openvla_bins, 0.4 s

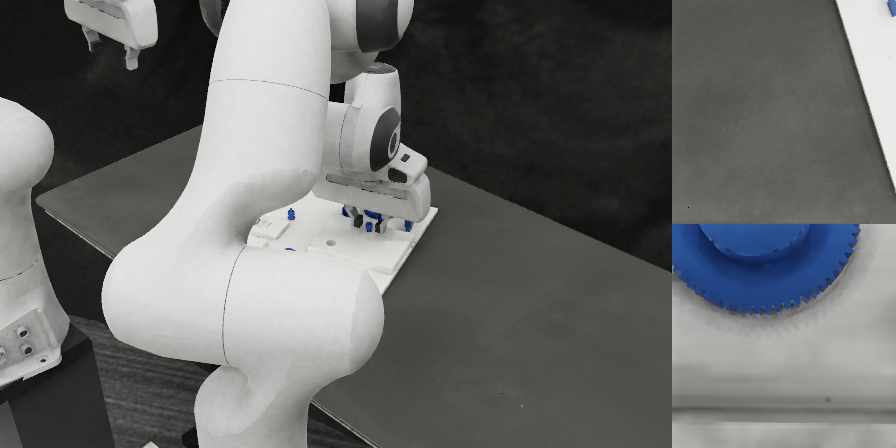R 56 -1 1421, 0 82 57, 91 24 -35, 29. L -356 -272 1344, -4 84 54, 73 39 -55, 78. Camera 840, 0 -82 -57

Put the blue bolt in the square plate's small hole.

128 128 128 128 128 128 0 128 128 128 128 128 128 255
